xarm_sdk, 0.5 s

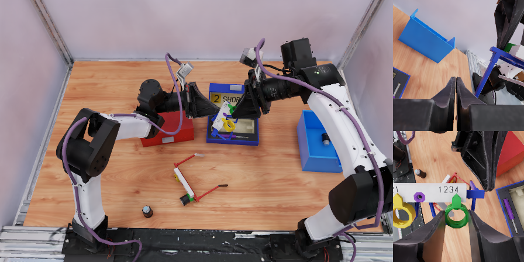R 289 -94 292, 10 88 -47, 90 -28 -33, 29. L 338 -43 223, 5 -99 12, -77 4 64, 0. Camera -184 -10 942, 53 3 -85, 3 -100 -2
right.set_servo_cartesian([288.8, -93.5, 292.4, -144.8, -55.0, 42.6])
right.set_gripper_position(270)
left.set_servo_cartesian([338.4, -43.1, 222.9, 79.7, -49.2, 10.7])
left.set_gripper_position(0)

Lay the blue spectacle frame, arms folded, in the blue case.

right.set_servo_cartesian([287.6, -92.6, 292.4, -144.3, -54.9, 42.3])
right.set_gripper_position(166)
left.set_servo_cartesian([291.1, -33.9, 233.1, 83.1, -46.8, 9.6])
